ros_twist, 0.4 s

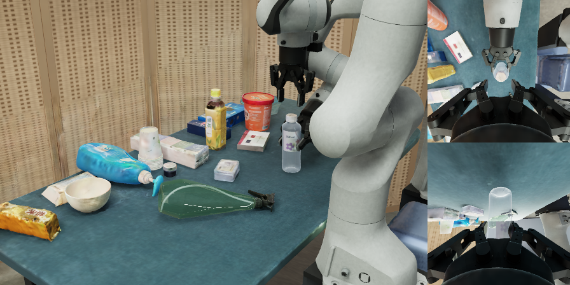R 369 -59 93, 0 89 -45, -100 1 3, 52. L 376 -52 229, -1 -1 -100, -100 0 1, 57. Camera -382 1086 654, 63 -68 -38, -73 -68 0

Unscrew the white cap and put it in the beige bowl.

right_twist: {linear: {x: 0.000, y: 0.000, z: -0.001}, angular: {x: 0.01, y: -0.02, z: 0.00}}
right_gripper: {position: 0.012}
left_twist: {linear: {x: 0.000, y: 0.000, z: 0.000}, angular: {x: 0.00, y: 0.00, z: 0.00}}
left_gripper: {position: 0.057}
